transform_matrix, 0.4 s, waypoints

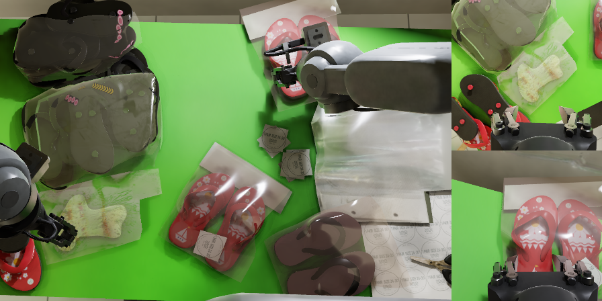R 556 -114 26, 38 13 -92, 33 -95 0, 59. L 210 296 165, -3 2 -100, -47 -88 0, 71. Camera 120 7 1086, 24 1 -97, 3 -100 0
right matrix: 0.866 0.326 0.379 0.556 0.299 -0.945 0.129 -0.114 0.400 0.002 -0.917 0.026; gripper: 0.059
left matrix: 0.882 -0.469 -0.035 0.210 -0.469 -0.883 0.017 0.296 -0.038 0.002 -0.999 0.165; gripper: 0.071

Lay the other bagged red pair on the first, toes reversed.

right matrix: 0.828 0.425 0.365 0.556 0.385 -0.905 0.181 -0.114 0.408 -0.010 -0.913 0.086; gripper: 0.019
left matrix: 0.882 -0.471 -0.029 0.210 -0.471 -0.882 0.018 0.296 -0.033 -0.002 -0.999 0.165; gripper: 0.072
